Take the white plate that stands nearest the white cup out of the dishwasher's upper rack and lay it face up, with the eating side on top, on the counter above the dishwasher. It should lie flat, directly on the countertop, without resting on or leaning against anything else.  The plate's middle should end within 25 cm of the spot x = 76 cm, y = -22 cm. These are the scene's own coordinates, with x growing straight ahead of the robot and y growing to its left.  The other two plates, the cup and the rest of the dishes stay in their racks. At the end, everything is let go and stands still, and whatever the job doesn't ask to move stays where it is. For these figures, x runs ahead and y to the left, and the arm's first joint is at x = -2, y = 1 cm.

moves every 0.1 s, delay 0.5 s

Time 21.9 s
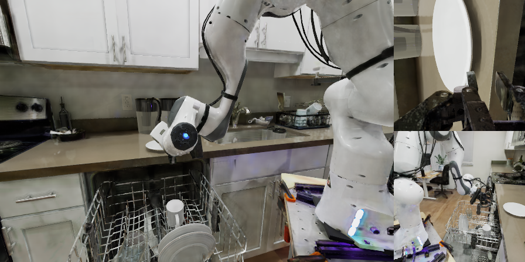C513 R469563431474541587514591461020e552440359

hold
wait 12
R498500501
hold
hold
hold
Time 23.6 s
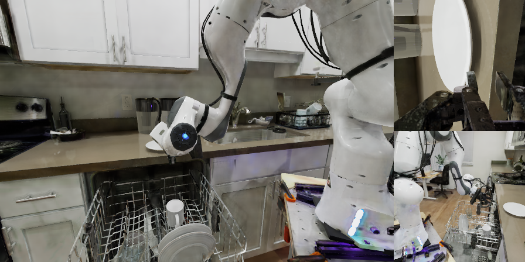C513 R468563432474541587514591461020e552440359

done
